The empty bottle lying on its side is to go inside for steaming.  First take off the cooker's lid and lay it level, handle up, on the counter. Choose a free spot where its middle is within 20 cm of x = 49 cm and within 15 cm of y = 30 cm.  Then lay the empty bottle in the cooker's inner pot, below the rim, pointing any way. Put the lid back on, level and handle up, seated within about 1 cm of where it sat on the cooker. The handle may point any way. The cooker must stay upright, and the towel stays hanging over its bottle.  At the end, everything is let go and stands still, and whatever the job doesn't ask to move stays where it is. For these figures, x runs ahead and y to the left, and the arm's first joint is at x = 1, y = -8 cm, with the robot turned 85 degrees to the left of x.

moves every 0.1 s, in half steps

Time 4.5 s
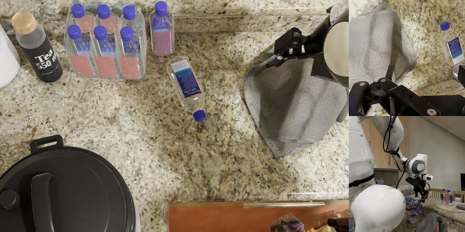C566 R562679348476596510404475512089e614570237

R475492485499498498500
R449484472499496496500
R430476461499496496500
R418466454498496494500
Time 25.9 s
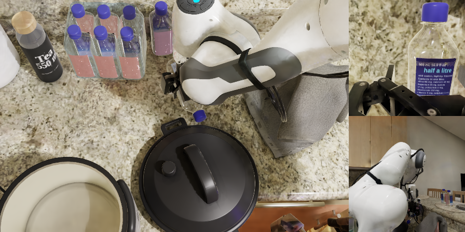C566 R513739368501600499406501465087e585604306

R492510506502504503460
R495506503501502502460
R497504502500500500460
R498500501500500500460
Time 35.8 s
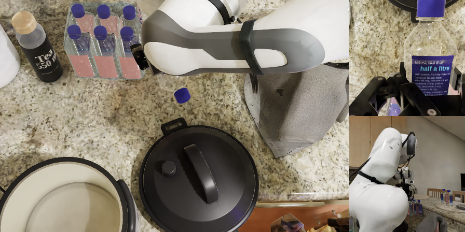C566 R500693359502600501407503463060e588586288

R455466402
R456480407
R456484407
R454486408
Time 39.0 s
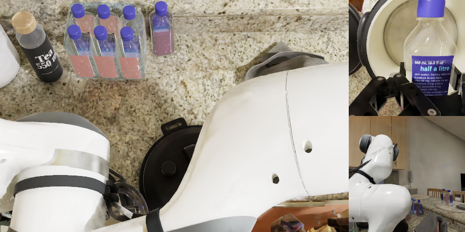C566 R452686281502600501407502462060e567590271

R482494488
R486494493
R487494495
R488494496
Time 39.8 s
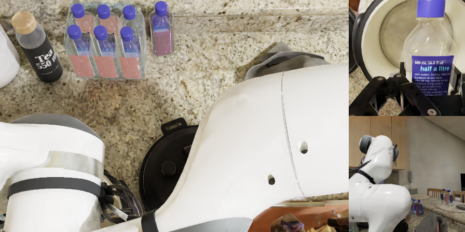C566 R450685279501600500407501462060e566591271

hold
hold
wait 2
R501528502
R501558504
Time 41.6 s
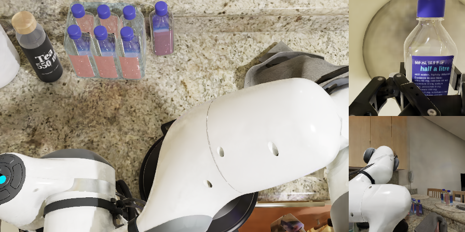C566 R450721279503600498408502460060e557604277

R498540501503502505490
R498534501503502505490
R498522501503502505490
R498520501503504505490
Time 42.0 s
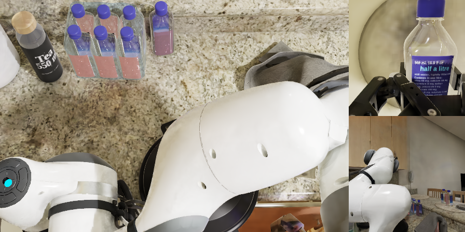C566 R450726279503600498408502460059e555606277

R498518501503504505490
R498520501505504504490
R498524501505502504490
R498520501503502505490
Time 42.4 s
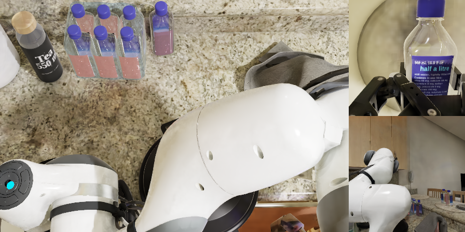C566 R450728279503600498408502460059e554607277

R497514502503502505490
R497508502503504505490
R497506502503504505490
R497506502503504505530
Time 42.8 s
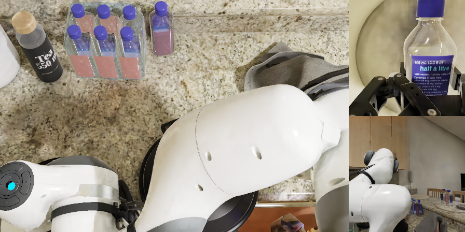C566 R450729279503600498408502460059e554608277

R497506502503504505530
R501506502503502505530
R503504501502502503521
R504500499503500501512
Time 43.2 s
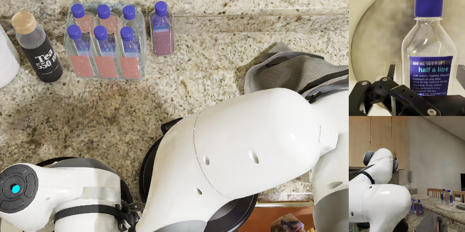C566 R449730279500600499408500461085e554608277

R506496501
R506492501
R504492502
R504492502
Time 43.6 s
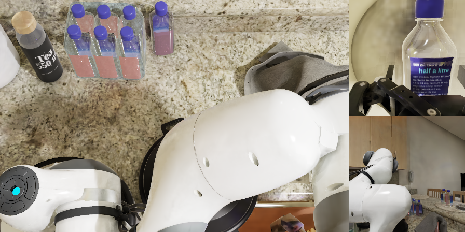C566 R449730279500600500408500461088e554607276

R504494502
R504498499
R504500499
hold
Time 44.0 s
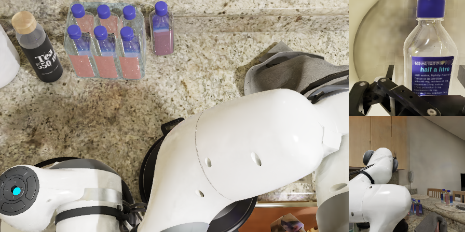C566 R449730279500600500408501461088e554607276

hold
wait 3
R500464500
R500430500
R500384500
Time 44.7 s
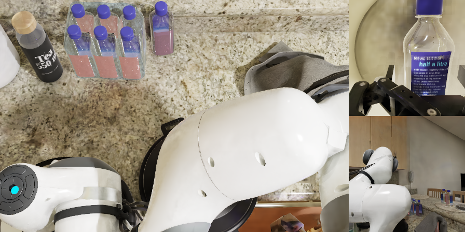C566 R449726280500600502408500461088e556605275

R504350495
R508330490493500497500
R509326489493500497500
R530340501491498497500
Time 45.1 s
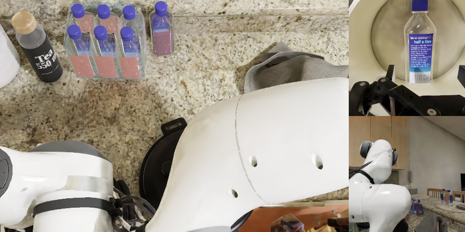C566 R449702281500600504407501463088e563595272

R551358511491496497500
R572406521491496497500
R591450527491494497500
R600482526491494497500
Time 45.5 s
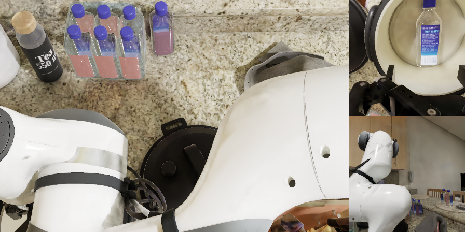C566 R457686285500600504407502463088e572586269

R606502524491494497500
R601506523491494501500
R595506522492494503500
R595506522493494505500
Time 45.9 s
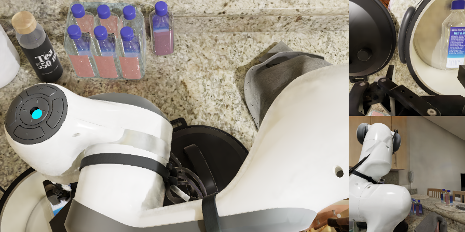C566 R472687291503600502407504463088e581580266

R593504524493494505500
R593504524495494506500
R592508525495496506500
R591512527495496506500
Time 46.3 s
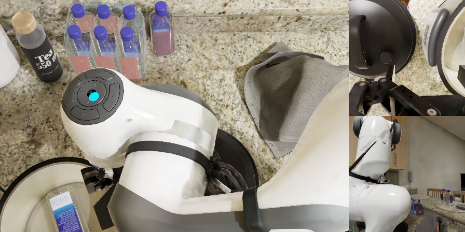C566 R486689296503600502407504463088e589576262

R587514528496496505500
R585520529496494505500
R582524529497494507500
R580528528496494508500
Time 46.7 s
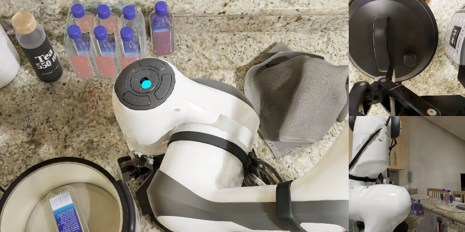C566 R498692301504600501407504463088e595573258

R573530525497494507500
R563530522497494507500
R551526518497494507500
R538520513497494507500
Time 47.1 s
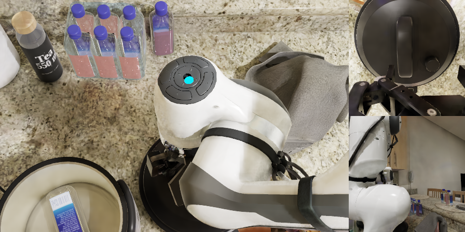C566 R511698306504600501407504463088e599572256

R528516512497496507500
R514508507497496507500
R509506506497496507500
R503504505497494507500
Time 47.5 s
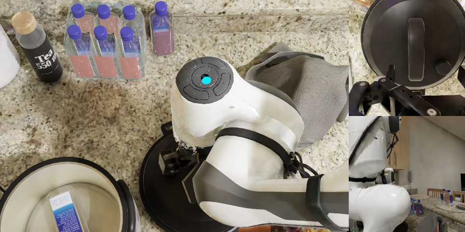C566 R515701307503600501407504463088e600572255

R505504507497494507500
R505504507497494507500
R505506507496496505500
R503506508496496505500
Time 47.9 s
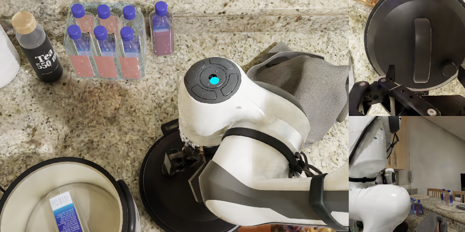C566 R518702308503600501407504463088e601571255

R499502506497496507500
R493500505497494507500
R489498502497494507500
R488496501497494507500
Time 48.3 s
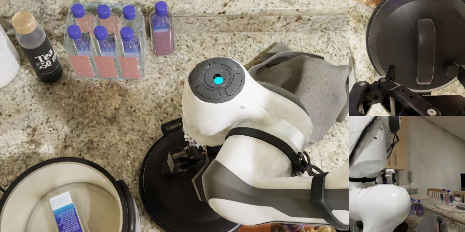C566 R519703309503600501407504463088e601571255

R487494502497496507500
R487494502497496507500
R489494502498496504500
R493496500
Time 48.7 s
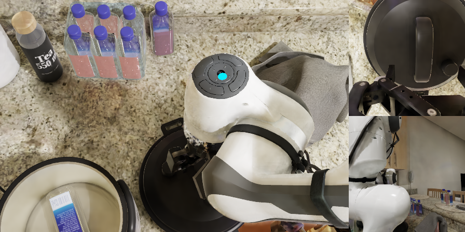C566 R518702309501600500408501462088e601571255

R494498499
R494500499
R494500499
R496500501
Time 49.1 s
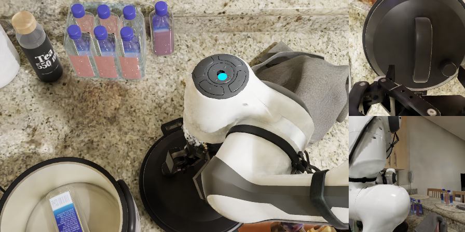C566 R518702309501600500408501461088e601571255

hold
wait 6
R500532500
R500562500
R498586501
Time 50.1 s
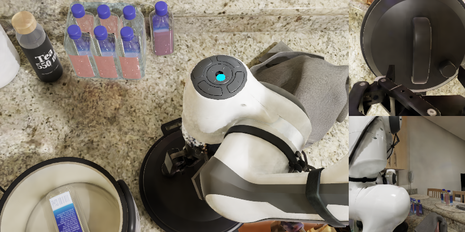C566 R517705309500600499408500461088e600572257

R502592503
R504588502
R504560502
R504534502
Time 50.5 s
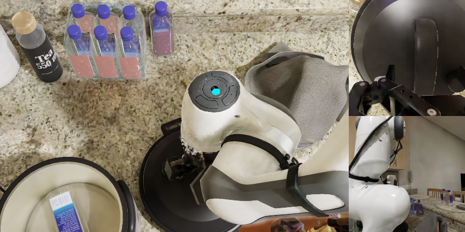C566 R517716308501600498408500461088e595574264

R503514505504502499460
R503502505504502499460
R505500504504502499460
R504500502503502501460
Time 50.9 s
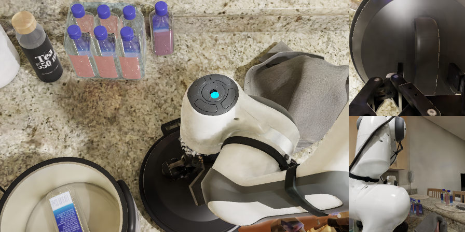C566 R517717309501600499408500461060e594575265

R506500501503502501460
R506500498502500499460
R506500498500500500460
R503498498500500500464
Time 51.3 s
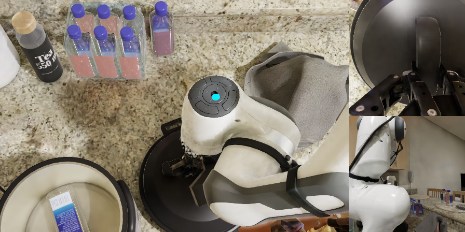C566 R517718309501600500408501462029e594575265

R502498499500500500471
R502498499500500500471
R502498499500500500471
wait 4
R502462499
R502426499
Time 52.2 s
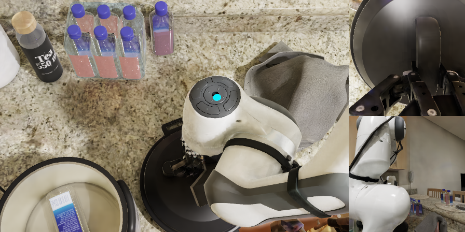C566 R518717309501600500407501462029e595574264

R499378498
R496334501
R490354500
R486342497
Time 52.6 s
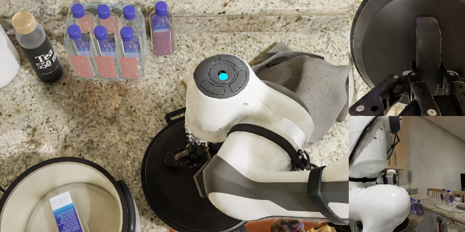C566 R519702310501600501407501464029e601571255

R487338495
R487324495
R485358496497496502490
R483350497498494504490
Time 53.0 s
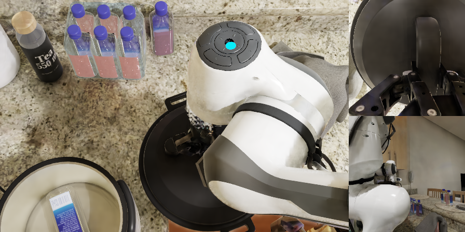C566 R519685309502600502407502464029e608570245

R462358487497494502490
R441356477494494502490
R413384468495494503490
R395418460495496503490
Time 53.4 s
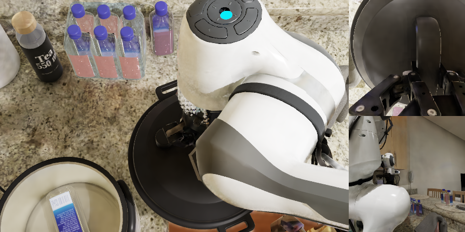C566 R514668307501600503408502462029e611570241

R389450457494498502490
R383472456493500500490
R382480462492500498490
R382482469493500497490
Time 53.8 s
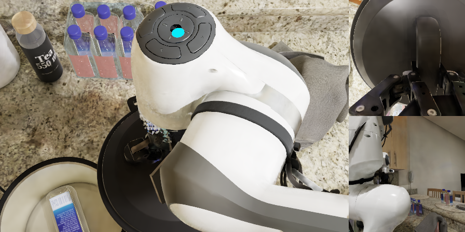C566 R501666299500600502408500462029e606570245

R381480475
R381478475
R380478473
R379476471
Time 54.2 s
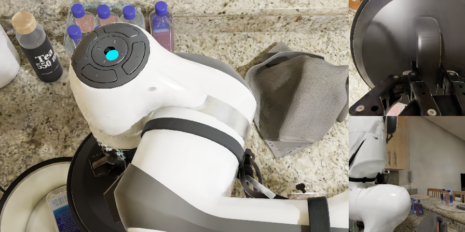C566 R488667293500600502408501461029e598572253

R379476471
R382476472
R382480472
R382484472
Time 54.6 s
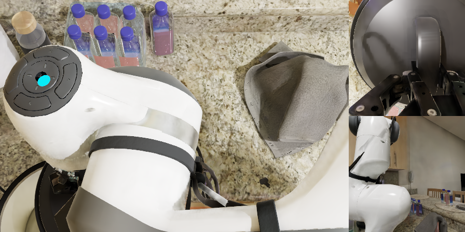C566 R476667288500600502408501461029e590575259

R383488473
R408486485
R414492488
R424494491
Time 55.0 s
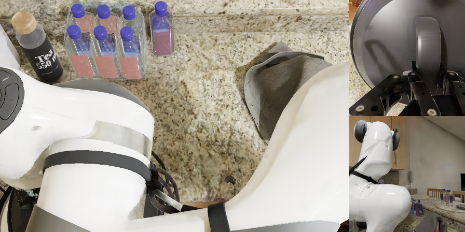C566 R463669283501600501408501461029e580580265

R428494491
R434492492
R441490494
R447488497
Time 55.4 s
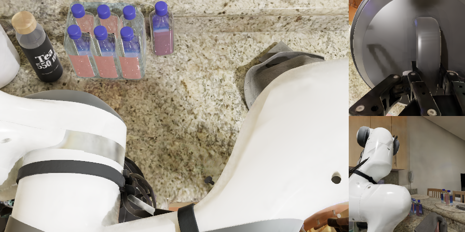C566 R457671281501600501408501461029e575584267

R455486502
R461486503
R463486503
R466486504
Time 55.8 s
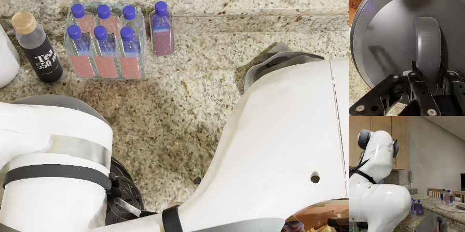C566 R453673279501600501408501461029e572586269

R466488504
R470486506
R475482510
R479480512
